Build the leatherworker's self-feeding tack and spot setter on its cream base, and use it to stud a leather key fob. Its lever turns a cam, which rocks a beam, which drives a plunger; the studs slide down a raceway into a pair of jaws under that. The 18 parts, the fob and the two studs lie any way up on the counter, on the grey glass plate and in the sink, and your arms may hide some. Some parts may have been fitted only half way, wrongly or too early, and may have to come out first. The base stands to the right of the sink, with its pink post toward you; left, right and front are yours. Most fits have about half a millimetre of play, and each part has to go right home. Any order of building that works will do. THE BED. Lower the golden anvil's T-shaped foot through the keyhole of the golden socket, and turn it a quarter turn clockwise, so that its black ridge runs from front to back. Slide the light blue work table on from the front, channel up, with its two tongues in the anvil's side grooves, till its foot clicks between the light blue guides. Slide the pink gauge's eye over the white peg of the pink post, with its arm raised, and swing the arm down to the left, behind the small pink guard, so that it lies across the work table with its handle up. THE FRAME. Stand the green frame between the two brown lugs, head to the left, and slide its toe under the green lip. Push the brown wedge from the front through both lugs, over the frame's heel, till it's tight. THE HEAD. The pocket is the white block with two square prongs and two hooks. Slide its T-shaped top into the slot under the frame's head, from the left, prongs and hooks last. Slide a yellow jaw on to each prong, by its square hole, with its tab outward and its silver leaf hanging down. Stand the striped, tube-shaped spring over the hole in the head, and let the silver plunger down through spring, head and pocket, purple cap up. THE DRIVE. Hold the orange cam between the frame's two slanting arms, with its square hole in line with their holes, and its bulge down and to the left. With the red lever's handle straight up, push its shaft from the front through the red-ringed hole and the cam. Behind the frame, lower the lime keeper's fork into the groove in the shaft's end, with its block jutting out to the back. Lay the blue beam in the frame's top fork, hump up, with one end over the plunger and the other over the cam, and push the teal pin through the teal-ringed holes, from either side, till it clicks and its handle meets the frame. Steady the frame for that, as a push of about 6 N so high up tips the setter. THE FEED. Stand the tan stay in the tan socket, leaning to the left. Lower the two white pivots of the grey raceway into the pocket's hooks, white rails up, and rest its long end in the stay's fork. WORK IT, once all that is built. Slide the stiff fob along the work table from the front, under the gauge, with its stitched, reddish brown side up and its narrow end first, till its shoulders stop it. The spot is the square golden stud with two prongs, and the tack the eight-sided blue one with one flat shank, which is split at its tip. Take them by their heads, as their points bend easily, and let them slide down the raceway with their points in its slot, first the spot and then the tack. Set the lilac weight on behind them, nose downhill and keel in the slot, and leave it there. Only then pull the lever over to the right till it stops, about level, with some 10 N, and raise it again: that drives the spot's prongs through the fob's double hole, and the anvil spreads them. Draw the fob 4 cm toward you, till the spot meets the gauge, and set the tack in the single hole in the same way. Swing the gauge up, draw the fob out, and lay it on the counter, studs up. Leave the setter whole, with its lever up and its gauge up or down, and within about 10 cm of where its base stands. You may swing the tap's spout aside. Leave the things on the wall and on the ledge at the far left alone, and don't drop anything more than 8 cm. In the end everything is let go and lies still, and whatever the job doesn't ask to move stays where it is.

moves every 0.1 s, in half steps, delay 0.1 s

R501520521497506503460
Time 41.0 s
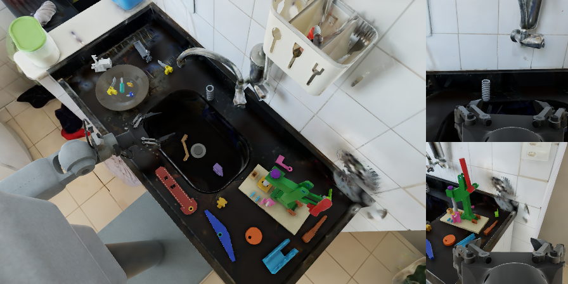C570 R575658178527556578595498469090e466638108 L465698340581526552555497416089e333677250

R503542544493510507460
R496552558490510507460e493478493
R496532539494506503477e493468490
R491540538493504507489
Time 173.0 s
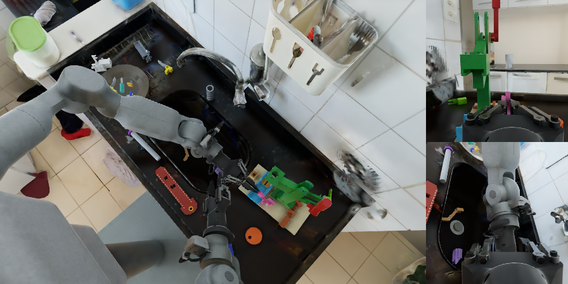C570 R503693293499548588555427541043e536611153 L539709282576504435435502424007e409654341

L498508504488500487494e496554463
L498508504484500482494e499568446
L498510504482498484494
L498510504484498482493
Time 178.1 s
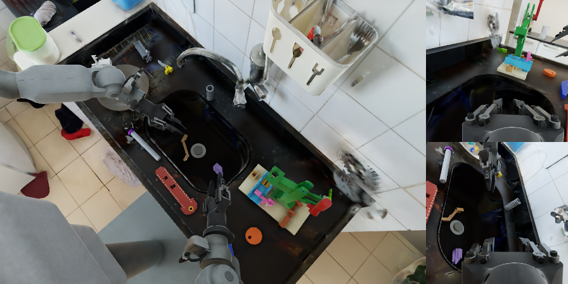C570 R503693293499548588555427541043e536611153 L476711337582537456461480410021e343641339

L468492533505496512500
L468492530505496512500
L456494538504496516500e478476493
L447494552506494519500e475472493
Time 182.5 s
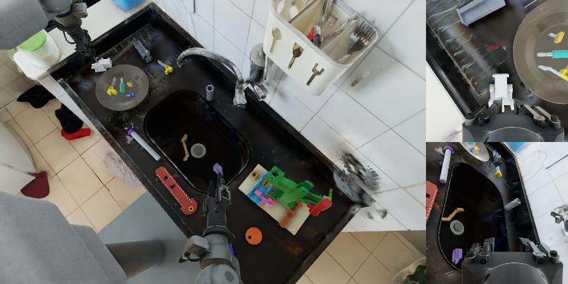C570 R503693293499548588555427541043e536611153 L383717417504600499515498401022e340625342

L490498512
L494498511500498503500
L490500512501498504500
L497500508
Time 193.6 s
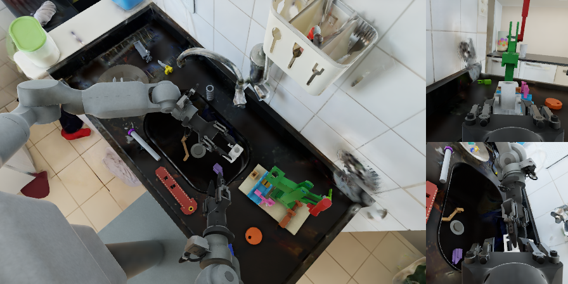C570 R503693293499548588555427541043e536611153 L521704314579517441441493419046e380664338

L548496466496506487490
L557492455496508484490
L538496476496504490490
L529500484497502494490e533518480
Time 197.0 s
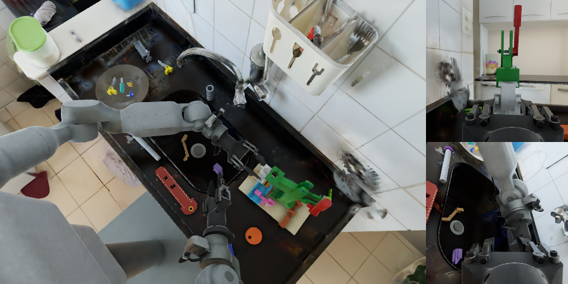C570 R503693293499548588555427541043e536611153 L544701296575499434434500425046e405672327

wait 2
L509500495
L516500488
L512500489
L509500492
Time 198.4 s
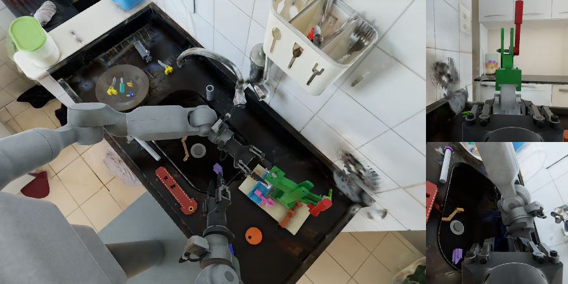C570 R503693293499548588555427541043e536611153 L549701292575500434434500425046e409672325

hold
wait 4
L501500499500500500515
L501500499500500500515
L500500500500500500514
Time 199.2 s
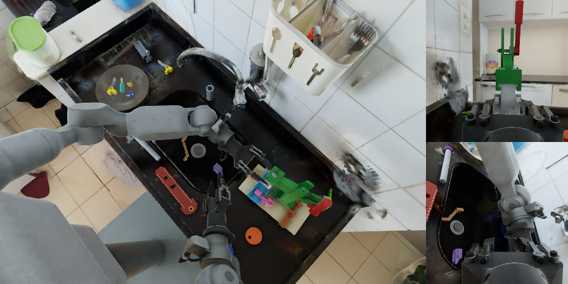C570 R503693293499548588555427541043e536611153 L549701292575500434434500425051e409672325

L496502504
L497502506
L499502501
hold
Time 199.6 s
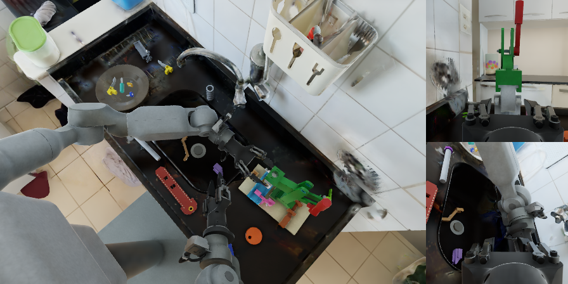C570 R503693293499548588555427541043e536611153 L549701292575500434434500425060e409672325

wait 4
L490500510
L478500518
L462500535
L453498541
L451500551500498500500
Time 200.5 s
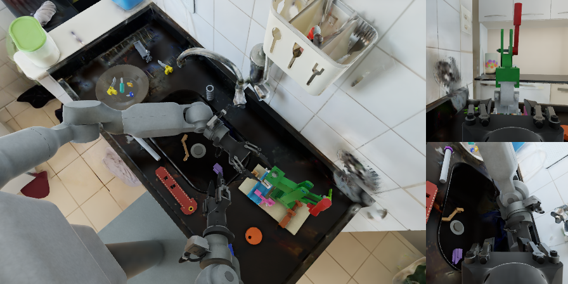C570 R503693293499548588555427541043e536611153 L543702297575500434434500425060e405672327

L454500553501496501500
L457500554501496504500
L457502554501494507500
L458504555503492509500
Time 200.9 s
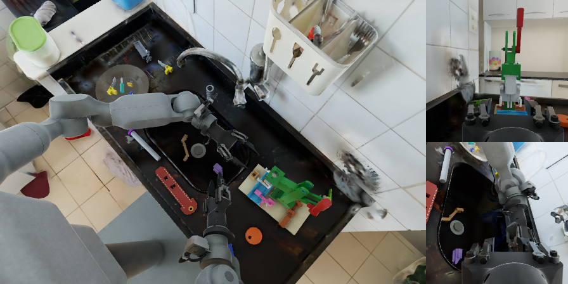C570 R503693293499548588555427541043e536611153 L534703308576503436436499423060e396670331

L461508555504490510500
L463508554505490512500e452494509
L461508555505488512500e450492508
L464506555505488512500
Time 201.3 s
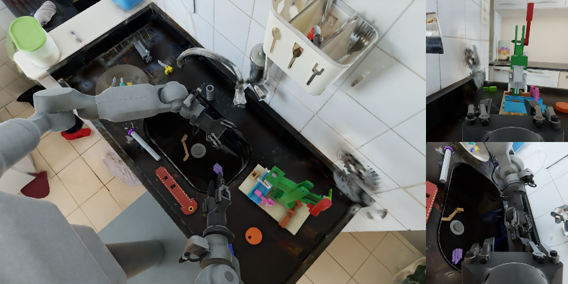C570 R503693293499548588555427541043e536611153 L526705319580511441441496419060e386668334

L460510554507488513500
L457510551507488513500
L454512548505488514500
L450510541505488514500
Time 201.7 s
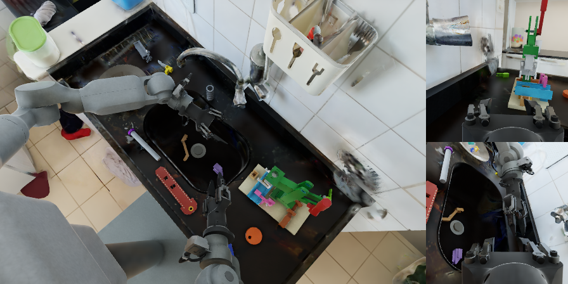C570 R503693293499548588555427541043e536611153 L517708331584522450450495414060e376664337

L446510539507488513500
L445510535507488513500
L448510538505488514500
L450510541505488514500e453484497
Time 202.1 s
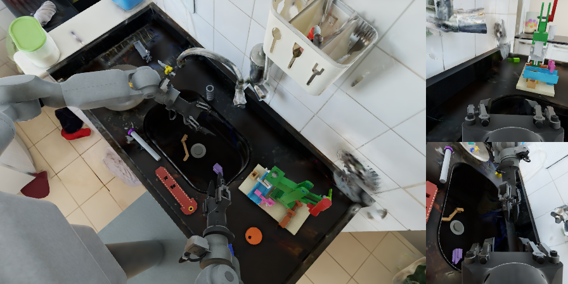C570 R503693293499548588555427541043e536611153 L506712340585533459458494409060e365659338

L453510544507488513500e461486496
L457510548507488513500
L460510554507488513500
L464510555507488513500
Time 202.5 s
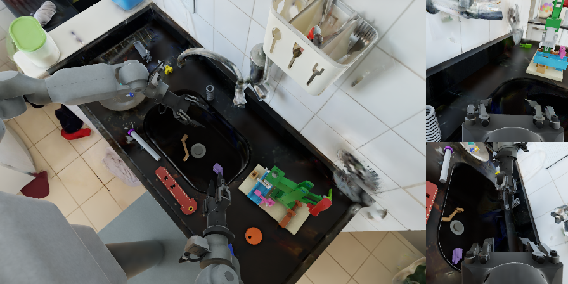C570 R503693293499548588555427541043e536611153 L497715350584543468467494406060e357655339

L464512558505488514500
L462512559505486514500
L465508562508486514500
L472510564508486514500
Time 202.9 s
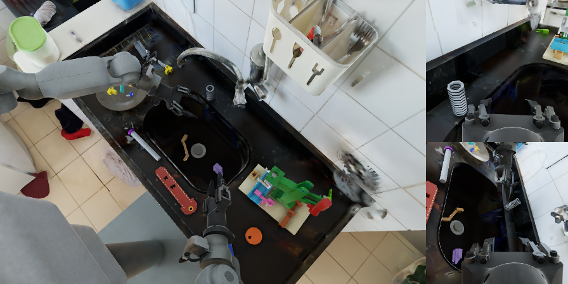C570 R503693293499548588555427541043e536611153 L489718362581554478477494403060e354651339

L482510563508486514500
L482512560508488514500
L489506538504492510500
L502506531503492509500e514510501
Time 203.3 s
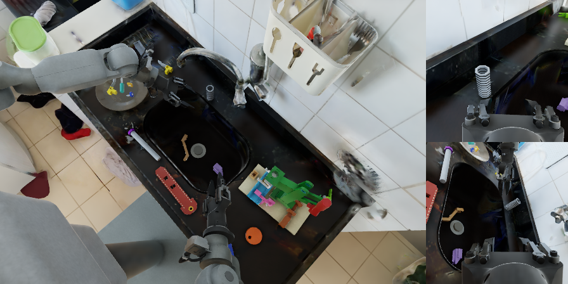C570 R503693293499548588555427541043e536611153 L485720373577562487486497401060e354649341

L510508529504492507500e520514501
L516502526503492506500
L512502525503494506500
L511502520503496503500
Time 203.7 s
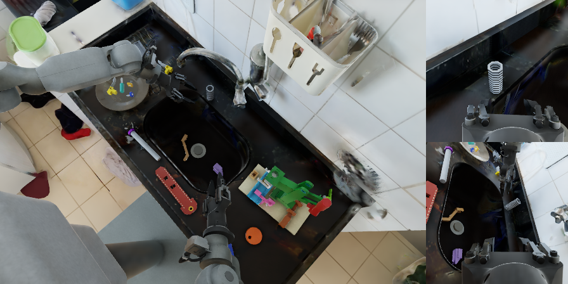C570 R503693293499548588555427541043e536611153 L486722378574567492491499400060e357650341

L506504516501496504500
L507504513501496504500
L511500515503496503500
L508504514501496504500
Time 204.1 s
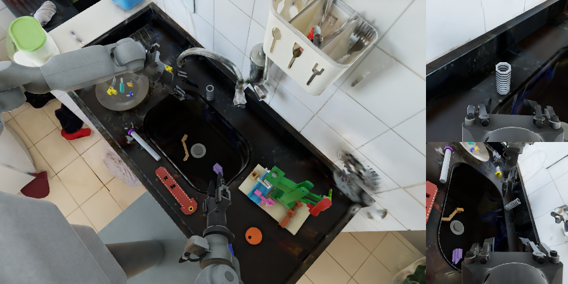C570 R503693293499548588555427541043e536611153 L487723381572569495494500400060e359651342

L507502510
L504500504
hold
hold
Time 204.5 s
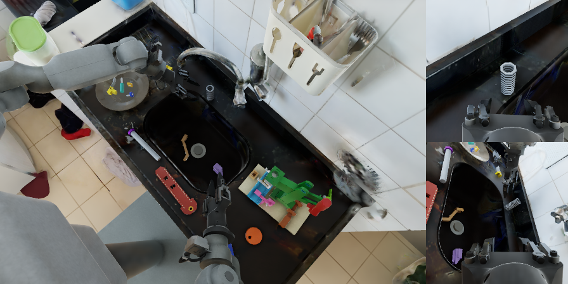C570 R503693293499548588555427541043e536611153 L488723383571570497495500400060e361651342

hold
L523506498500498500486
L538510497500496500486
L541510494500496500490
L530508500
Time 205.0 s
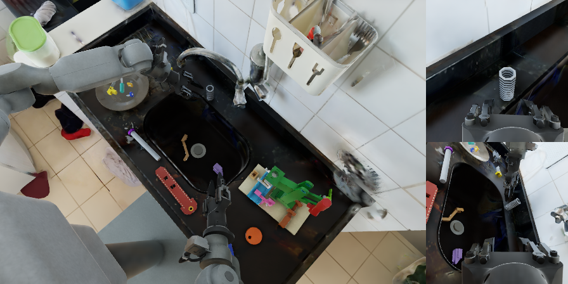C570 R503693293499548588555427541043e536611153 L493725382571570498497500400048e365653342

L525506501
L520506501500498500500
L515504502
L514504501
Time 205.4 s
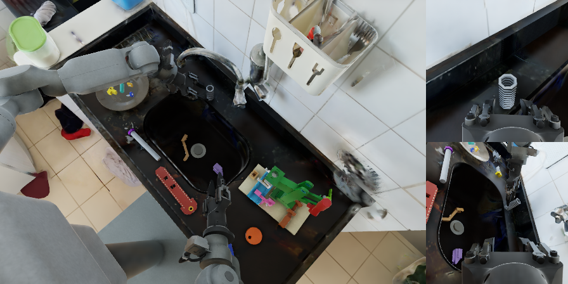C570 R503693293499548588555427541043e536611153 L497726382571570499498500400047e369655342

L515506502e510492507
L513510502e510490507
L508508503
L504504502
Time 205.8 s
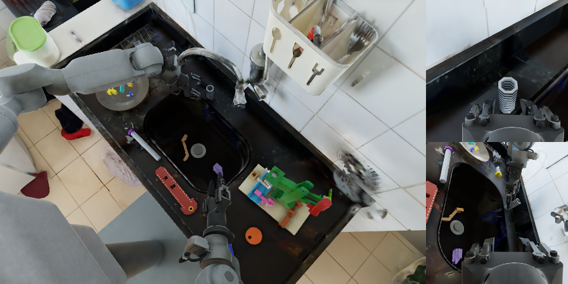C570 R503693293499548588555427541043e536611153 L500728382571571499498500400047e371654343

hold
hold
hold
L501498501500498497460
L501498501500498497460
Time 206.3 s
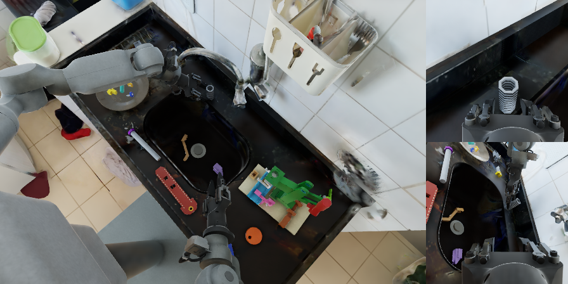C570 R503693293499548588555427541043e536611153 L500728383571570499499500400041e372655343

L500500497500500500465
L499500499500500500473
L499500499500500500473
L500500500500500500473
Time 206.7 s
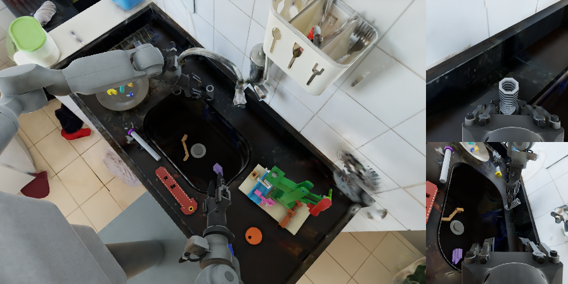C570 R503693293499548588555427541043e536611153 L500728382571570499499500400028e372655343

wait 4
L500492500
L500484500
L500464500
L503446503
L477434478
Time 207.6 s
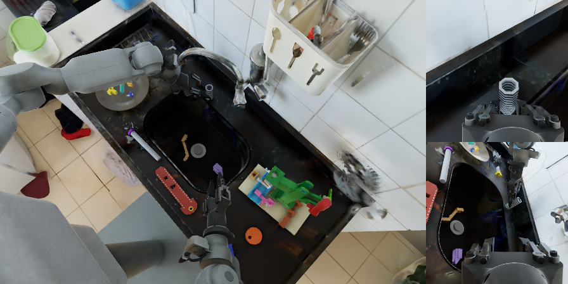C570 R503693293499548588555427541043e536611153 L500724382571571499499500400028e369653343

L448436453501504499490
L441452440500510500490e421454500
L454460439500510500490e438454500
L458466449501510499490
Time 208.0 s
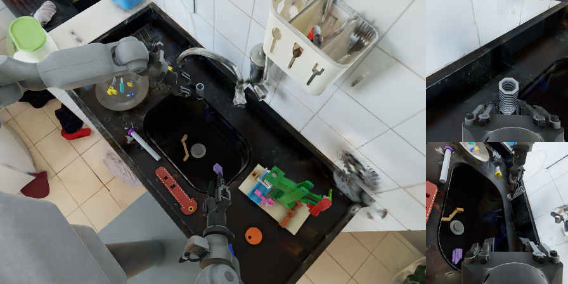C570 R503693293499548588555427541043e536611153 L490713375571570497496500400028e357646343

L460458433500512500490
L462448418500514500490
L482438407501516499490
L495440404500516500490
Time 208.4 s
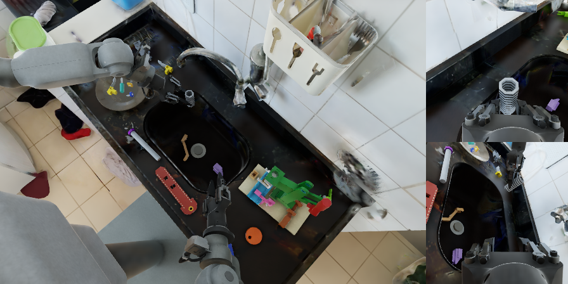C570 R503693293499548588555427541043e536611153 L482705361571570492489500401028e348639343

L513448411500514500490
L524456429501514499490e510484510
L526462437500514497490e518486513
L528468439501514499490
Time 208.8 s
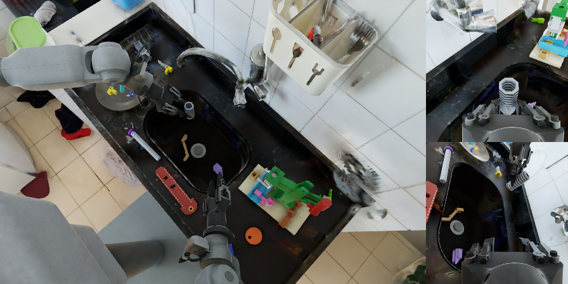C570 R503693293499548588555427541043e536611153 L485696345569570485479500402028e347636343

L532468438500514500490
L534468436500514500490
L535470440501514499490
L533472439503514500490
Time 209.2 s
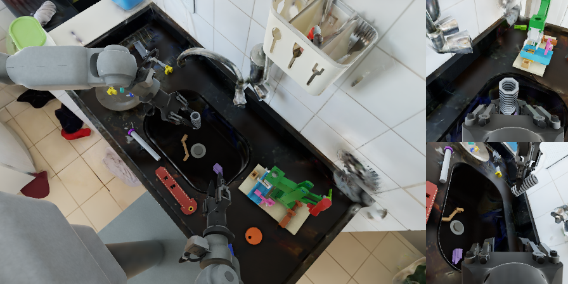C570 R503693293499548588555427541043e536611153 L491690334568570479470500404028e353634347

L533472439500514500490e546456529
L539472445500514500490
L544474448503512500490
L544476451503512500490e561462522
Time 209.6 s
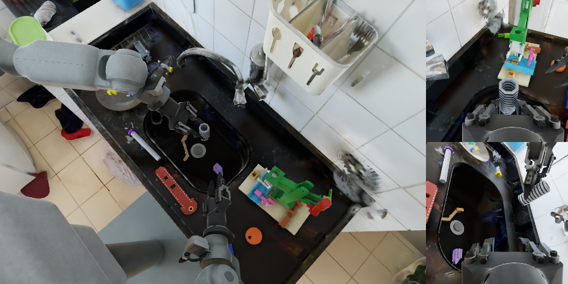C570 R503693293499548588555427541043e536611153 L498684321566570472462500408028e362627352

L551478458503510500490
L558482465500508500490
L559484467500508500490
L562484475501508501490e576470509
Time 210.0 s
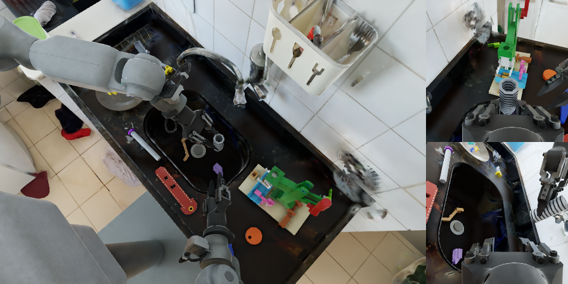C570 R503693293499548588555427541043e536611153 L508680312563570468455500411028e376622355

L566484477503508500490e579466506
L569482483501506499490
L567486484500508500490
L570486487500510500490
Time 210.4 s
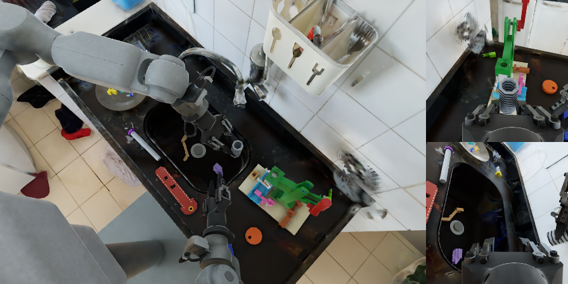C570 R503693293499548588555427541043e536611153 L521677306561571464450500414028e391617356

L571486491501508499490e578456490
L570496487501510499490e580450486
L568506486503512500490
L561510484501510501490
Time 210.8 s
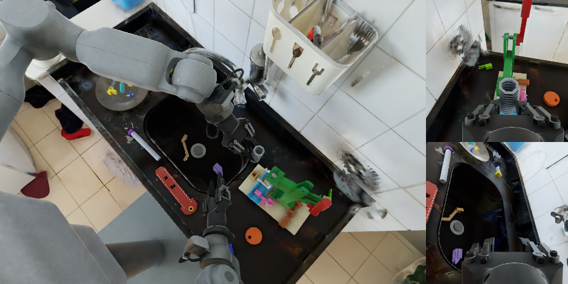C570 R503693293499548588555427541043e536611153 L535676301558570459442500418028e406611354

L541504494
L530504491503504500490e539468486
L525508483501506501490e537462484
L523506481503506500490
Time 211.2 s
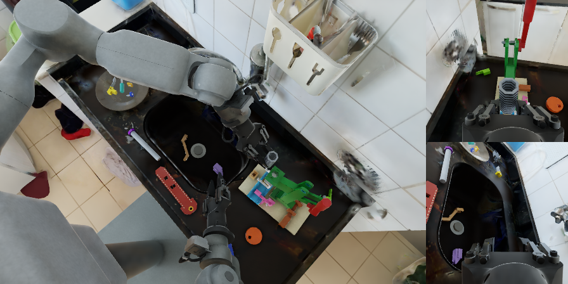C570 R503693293499548588555427541043e536611153 L543677298556571456438500421028e417608351

L519506491501504499490
L515504489
L512506489500504500490e523476487
L512506489e523472487
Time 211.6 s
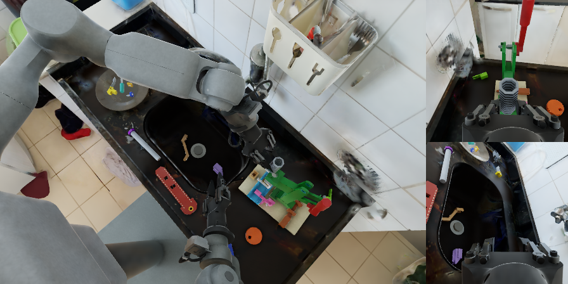C570 R503693293499548588555427541043e536611153 L546678294554571455436500423028e422606348

L513504496503502500490
L512502495501502501490
L510502493
L507502499
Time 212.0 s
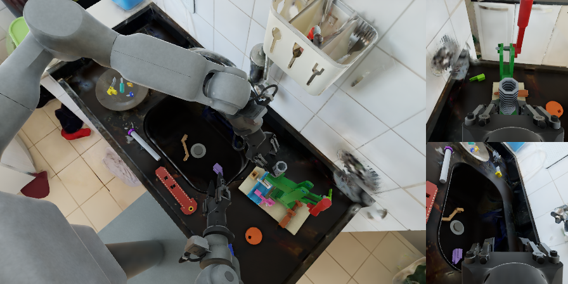C570 R503693293499548588555427541043e536611153 L548679292553571454434500425028e426603346

L503502500e504488496
Le503488497
hold
hold
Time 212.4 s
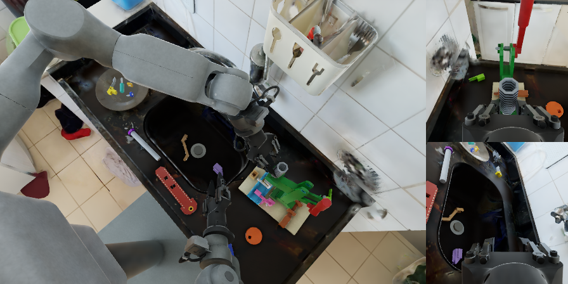C570 R503693293499548588555427541043e536611153 L548680292553571454434500425028e427601346

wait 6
L500506500499502499490
L501512501
L499518501499500499490
L497520500
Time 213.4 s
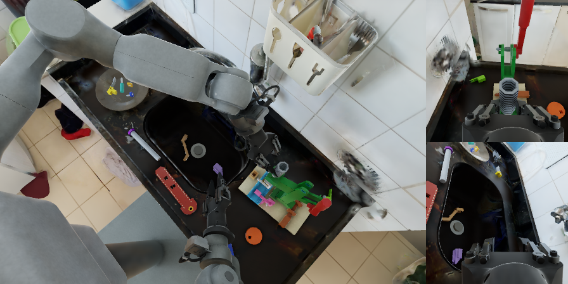C570 R503693293499548588555427541043e536611153 L549680292554570453434501425028e427602346

L496514498
L497510500
L499508499
L499510499e503492497
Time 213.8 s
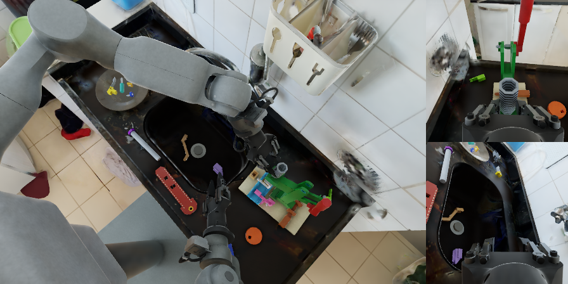C570 R503693293499548588555427541043e536611153 L549682292554570453434501425028e427603346

L497510500e503490497
L499508501
L499506501
L500504500
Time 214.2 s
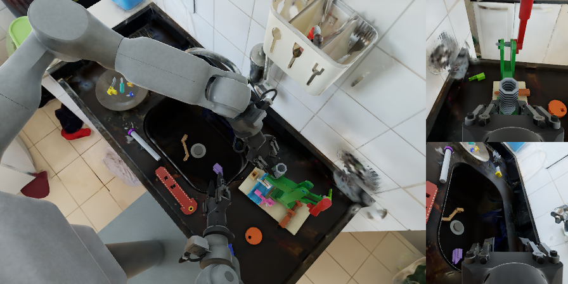C570 R503693293499548588555427541043e536611153 L549683292554570453434500425028e427602345

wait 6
L499502499499500499515
L499502499499500499515
L499502499500500500514
L500496500500500500505
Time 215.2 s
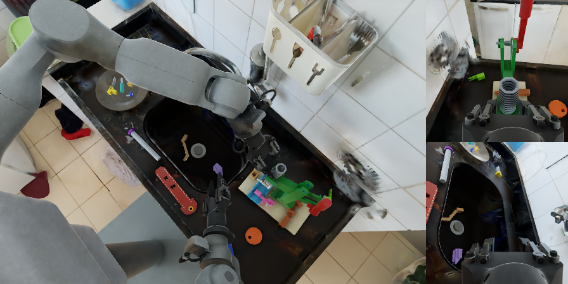C570 R503693293499548588555427541043e536611153 L549684292554570453434500425039e427603345

hold
hold
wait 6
L493490507
L484482512
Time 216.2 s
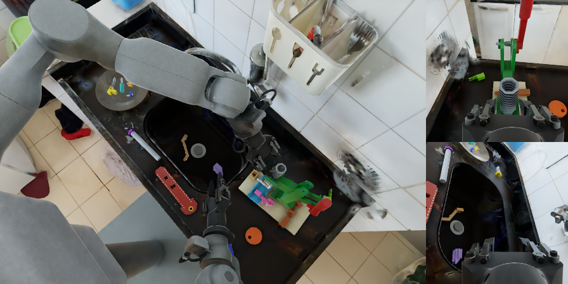C570 R503693293499548588555427541043e536611153 L549684292554570453434500425042e427602346

L474466524
L466456528
L450468522
L433488507
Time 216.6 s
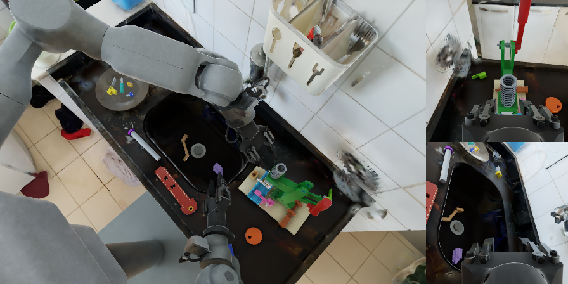C570 R503693293499548588555427541043e536611153 L543677297554569453434500425042e420599348

L422502498
L448504497
L449506498
L436508502e450486511
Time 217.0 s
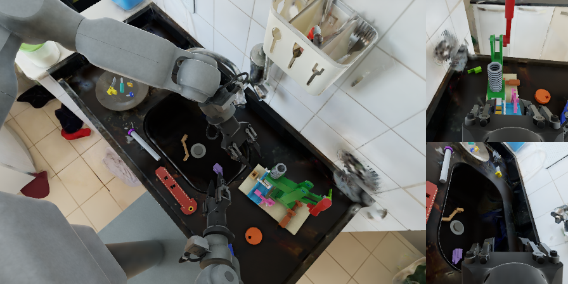C570 R503693293499548588555427541043e536611153 L531676298554569453434500425042e408597352

L423510506501502501500e437486512
L450508500
L454514507
L443520518
